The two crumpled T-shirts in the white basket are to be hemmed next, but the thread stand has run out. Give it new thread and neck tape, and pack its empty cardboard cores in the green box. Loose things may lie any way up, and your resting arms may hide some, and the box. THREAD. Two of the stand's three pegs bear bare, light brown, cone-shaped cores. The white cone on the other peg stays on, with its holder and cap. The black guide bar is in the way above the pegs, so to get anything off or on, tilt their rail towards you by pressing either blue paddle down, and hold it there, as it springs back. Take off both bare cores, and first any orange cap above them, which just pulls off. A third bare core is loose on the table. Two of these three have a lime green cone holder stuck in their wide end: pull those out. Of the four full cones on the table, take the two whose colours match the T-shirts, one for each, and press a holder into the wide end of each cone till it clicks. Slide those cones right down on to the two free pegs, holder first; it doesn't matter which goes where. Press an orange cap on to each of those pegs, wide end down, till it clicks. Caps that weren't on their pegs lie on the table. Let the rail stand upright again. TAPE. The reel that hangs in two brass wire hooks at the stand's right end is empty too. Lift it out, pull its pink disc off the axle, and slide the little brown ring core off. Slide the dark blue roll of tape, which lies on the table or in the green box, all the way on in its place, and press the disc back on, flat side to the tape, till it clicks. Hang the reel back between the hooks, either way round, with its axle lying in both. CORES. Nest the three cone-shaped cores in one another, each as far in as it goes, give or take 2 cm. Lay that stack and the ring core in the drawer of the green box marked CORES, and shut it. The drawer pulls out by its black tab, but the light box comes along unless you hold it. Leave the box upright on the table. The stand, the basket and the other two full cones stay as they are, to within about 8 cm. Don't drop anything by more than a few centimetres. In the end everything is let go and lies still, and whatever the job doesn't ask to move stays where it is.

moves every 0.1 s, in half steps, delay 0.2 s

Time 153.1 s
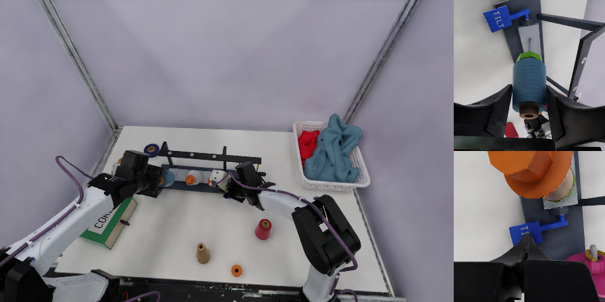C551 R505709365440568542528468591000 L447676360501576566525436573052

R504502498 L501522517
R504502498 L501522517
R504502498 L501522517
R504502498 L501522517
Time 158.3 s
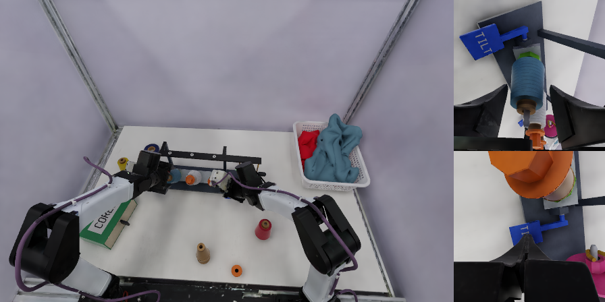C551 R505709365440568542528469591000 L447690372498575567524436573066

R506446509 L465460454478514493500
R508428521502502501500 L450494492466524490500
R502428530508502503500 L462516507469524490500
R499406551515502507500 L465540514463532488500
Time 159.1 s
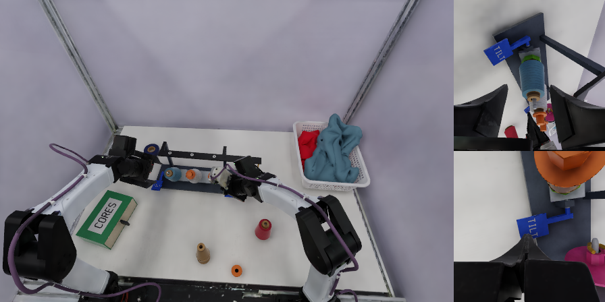C551 R507703364445576534527478594000 L434684375509585552529447580066

R447396509545508474500 L492552495473534483460
R435388495548510469500 L500568481481526486471
R439380492550514470500 L512566451486518489476
R452376505553520472500 L518554445493514489491
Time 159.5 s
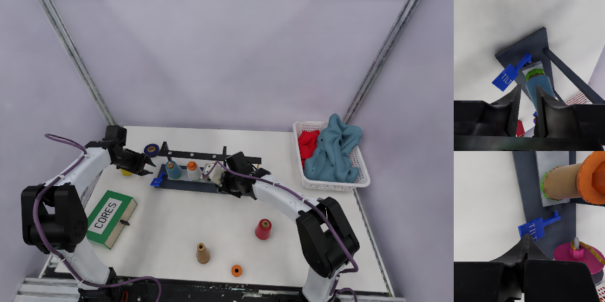C551 R501699360455581539522468592000 L428691379518589541536455582009

R470380529550520484500 L518536457496510491500
R477388533547520489540 L515524469501508491500
R479400534543518492540 L511524467497508493500
R472406530540516492540 L509528463494506494500
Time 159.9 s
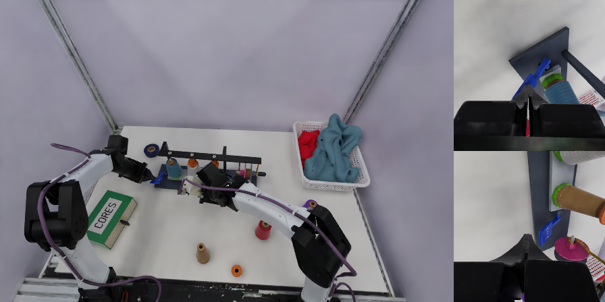C551 R496692355471582549516454587006 L429698375521589539538455581000

R463412524537514497522 L508530460492506495500
R469422527532512501518 L507528459492506495500
R479428534529510506509 L507528459490504496500
R483430539528508513500 L506530461490504496500
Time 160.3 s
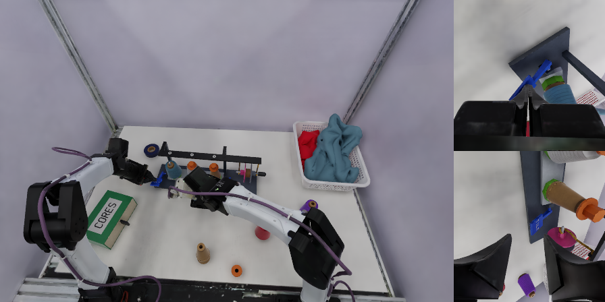C551 R494688353481581556514446583059 L429701375522588541538453580000

R482432540526506514500 L507530462490504496500
R477432540525506516500 L506532464490504496500
R476432539524504518500 L506532464489504495500
R473434540524504518500 L508530465489504495500
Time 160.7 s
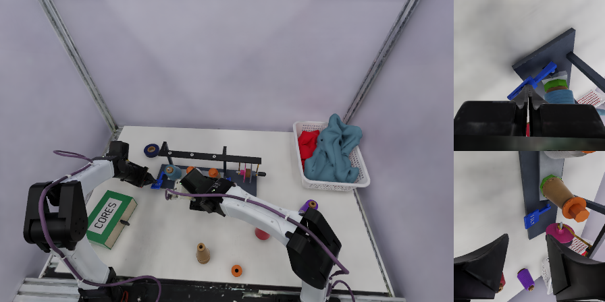C551 R495688353484580557513444582059 L429703374523588542538453579000

R473438535523504519500 L507526467489504495500
R476450530520502517500 L507524467489504495500
R482464522515500514500 L507524467488504497500
R487472513510500511500 L507522467488504497500
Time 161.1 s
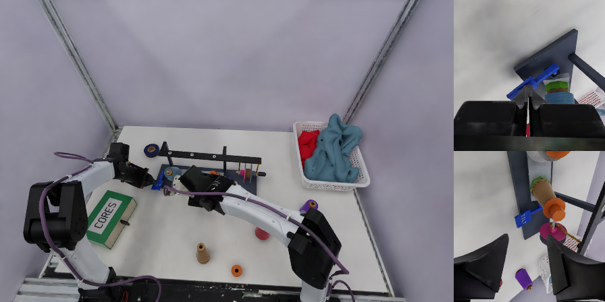C551 R493683356483576563517440578059 L429704374523588542538452579000

R492476509507500507500 L507522467488504497500
R495482504504498505500 L507522467488504497500
R499488502 L506518468488504497500
R501496498 L504512474490504496500
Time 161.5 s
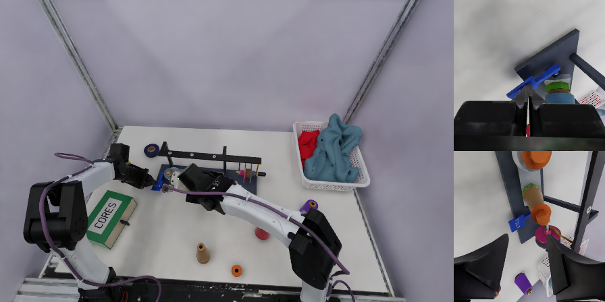C551 R491681358480572566520437575059 L430705373523588541539453579000

L502506485492502497500
R501508498 L501502491
R501508498
R501508498 L500498504
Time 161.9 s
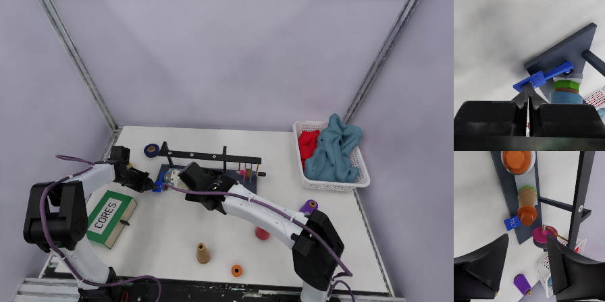C551 R491679358479571567520436574059 L430707369525590536540456581000

R501508498 L497498508
R501508498 L497498508
R501508498 L499498509
R501508498 L499498509
R501508498 L497496508
R501506498 L497496508
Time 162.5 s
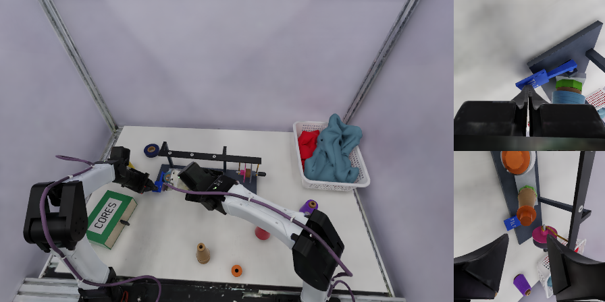C551 R491679358479572566520437575059 L430707369525590535540457581000

R501506498 L499496509
R501506498 L497496508
R502506497 L497496508
R501506498 L499496509
R503506499 L499496509
R503504499 L497496508
R500504500 L497496508
R500504500 L498496506
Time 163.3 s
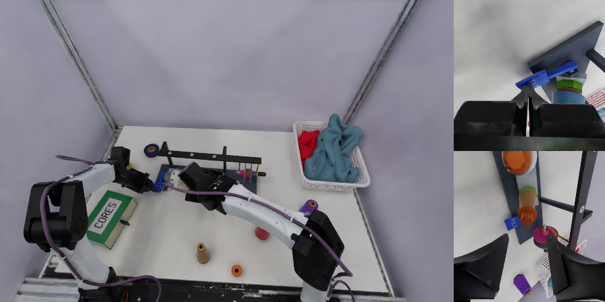C551 R491679358479572566520437575059 L430707369525590536540457581000

L498496506
L498496506
L498496506
R497516512 L500496504
R496524521500502500500 L500498504
R494530529
R493520526
R492510528504502505500
R488504526506502506500
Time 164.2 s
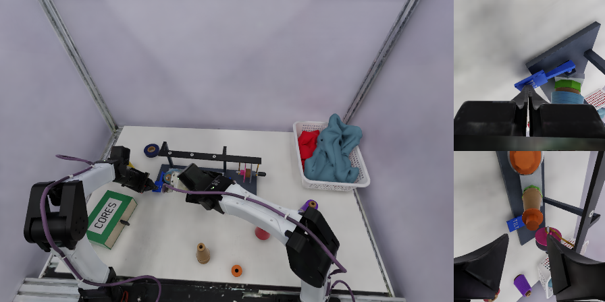C551 R491685359481574564518438577059 L430707369525590536540456581000

R487504525506500506500
R486506526506500506500
R487502528506500506500
R487500528506502509500
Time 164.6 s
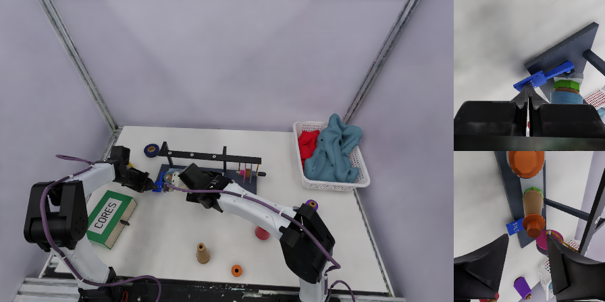C551 R491687361482574564518438577059 L430707370525590536539456581000

R487498525506502509500
R487494520506502509500
R489490517505500508500
R489488514506500506500
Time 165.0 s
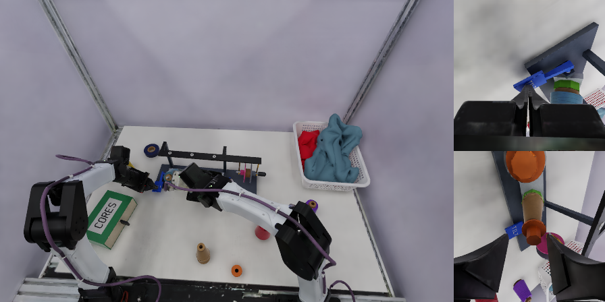C551 R491689363482574565518438576059 L430707370525590536539456581000

R491488514506500506500
R491488514506500506500
R493490512504500505500
R495492508
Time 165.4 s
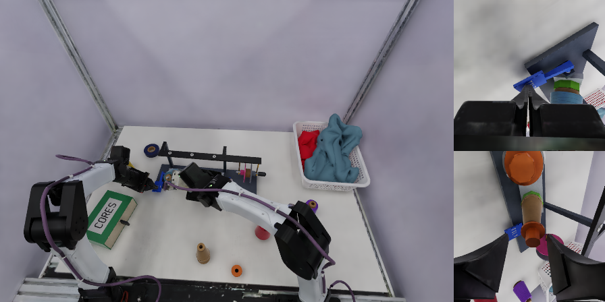C551 R490688364481573565519437576059 L430707370525590536539456581000

R497496505
hold
hold
R501504498
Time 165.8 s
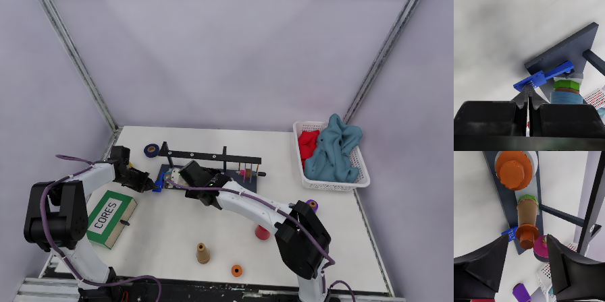C551 R489687365480572567520436575059 L430707370525590536539456581000

R501504498
R501502498
R501502498
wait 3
R501502498500500500460
R501502498500500500460
R501502498500500500460
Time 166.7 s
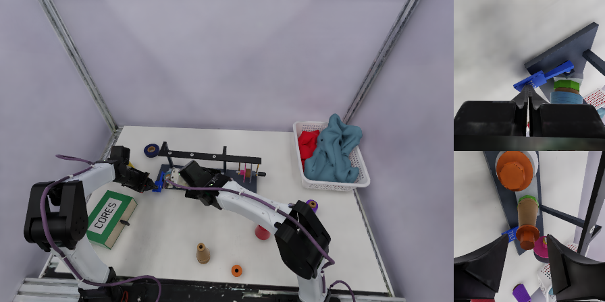C551 R489687365480572566520437575048 L430707370525590536539456581000

R501502498500500500479
R501502498500500500481
R501502498500500500481
R501502498500500500481
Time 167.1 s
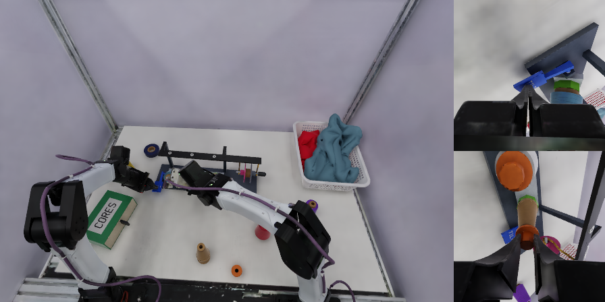C551 R489687365480572566520437575019 L430707370525590537539456581000

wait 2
R498480477
R493458458
R495452455
R482458446483498504490
R466464441468494510490
R453486440454492513490
R447518441444490514490
